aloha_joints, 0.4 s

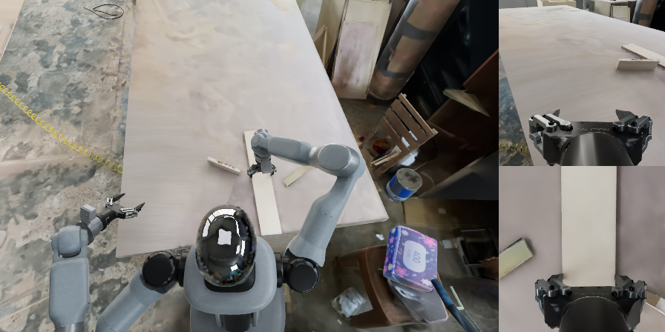R joints -119 -68 73 94 0 40 -48, 463 -111 815, -2 -1 -100, -15 99 0, 93. L joints 137 -49 -111 -123 -58 31 47, 297 431 939, 73 -35 -59, -41 -91 3, 101. Camera -92 -43 1996, 46 -1 -89, 1 -100 1
[2.394, -0.848, -1.935, -2.146, -1.021, 0.536, 0.812, 1.00, -2.070, -1.182, 1.271, 1.645, 0.003, 0.691, -0.831, 0.92]

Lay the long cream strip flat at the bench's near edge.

[2.394, -0.848, -1.935, -2.146, -1.021, 0.536, 0.812, 1.00, -2.074, -1.185, 1.272, 1.640, 0.002, 0.691, -0.830, 1.00]
